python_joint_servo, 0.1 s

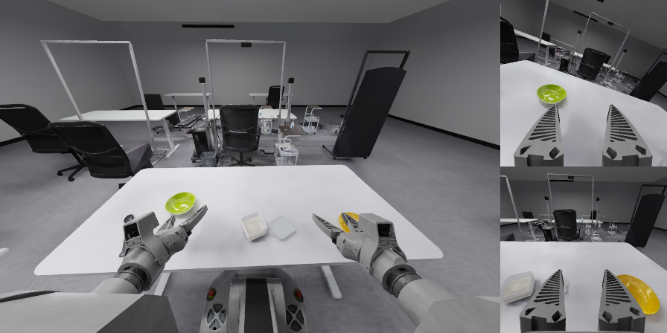R joints -142 3 11 -167 5 -29 8, 212 -259 185, 91 2 -41, 3 -100 2, 99. L joints 141 -17 -9 -167 -18 32 -11, 215 250 194, 93 -2 -37, 11 -94 33, 119. Base. Camera -114 27 615, 84 1 -55, 1 -100 0
right.servo_j([-2.476, 0.051, 0.190, -2.913, 0.086, -0.507, 0.147])
right.gripper.move(0.099)
left.servo_j([2.457, -0.296, -0.164, -2.916, -0.312, 0.559, -0.198])
left.gripper.move(0.119)
base.move(0.000, 0.000, 0.000)

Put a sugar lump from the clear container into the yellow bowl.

right.servo_j([-2.333, -0.014, 0.306, -2.946, 0.153, -0.748, 0.248])
right.gripper.move(0.057)
base.move(0.000, 0.000, -0.001)
